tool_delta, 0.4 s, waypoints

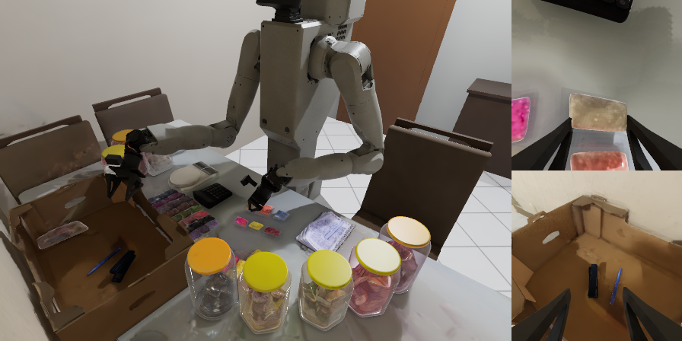R -449 590 714, -13 50 -85, -99 0 16, 58. L -7 809 919, -42 88 23, 46 -1 89, 61. Camera 828, 0 57 83, 100 0 0

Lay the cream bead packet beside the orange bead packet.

R500500500500500500501 L509497462499499500512
